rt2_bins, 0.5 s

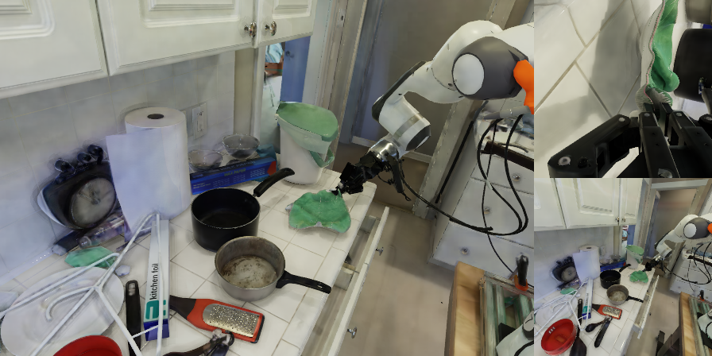R 510 -287 63, 45 71 -54, 29 46 84, 10. Camera 320 565 602, 39 -76 -52, -86 -50 8

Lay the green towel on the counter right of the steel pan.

0 126 125 130 128 127 128 111
